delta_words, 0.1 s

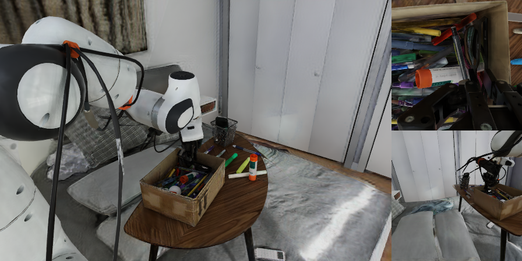R -37 494 743, 2 97 25, 55 -22 80, 17. Camera 590, -2 45 89, 100 5 0

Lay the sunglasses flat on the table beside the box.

R right 0 tipaway 0 open 1
